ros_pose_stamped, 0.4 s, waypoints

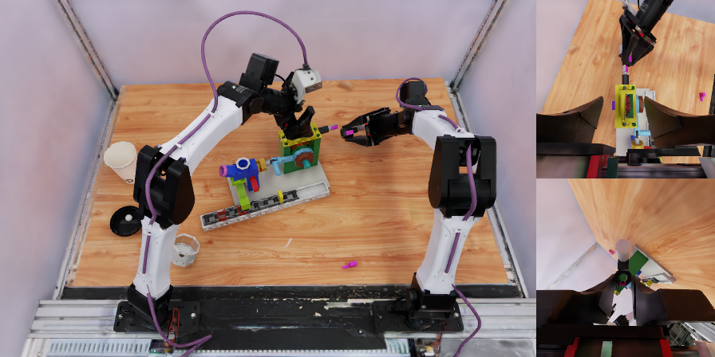R 472 -185 110, 41 63 -66, -72 -22 -66, 29. L 444 -56 202, 24 -81 -54, -96 -28 0, 80. Camera -179 3 955, 51 4 -86, 1 -100 -4
right_pose: {position: {x: 0.4716, y: -0.1849, z: 0.1102}, orientation: {x: -0.782, y: 0.468, z: -0.017, w: 0.411}}
right_gripper: {position: 0.0290}
left_pose: {position: {x: 0.4445, y: -0.0558, z: 0.2016}, orientation: {x: 0.703, y: -0.526, z: 0.385, w: 0.285}}
left_gripper: {position: 0.0802}

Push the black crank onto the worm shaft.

right_pose: {position: {x: 0.4733, y: -0.1743, z: 0.1404}, orientation: {x: -0.783, y: 0.438, z: -0.036, w: 0.440}}
right_gripper: {position: 0.0000}
left_pose: {position: {x: 0.4449, y: -0.0556, z: 0.2016}, orientation: {x: 0.703, y: -0.526, z: 0.386, w: 0.285}}
left_gripper: {position: 0.0803}
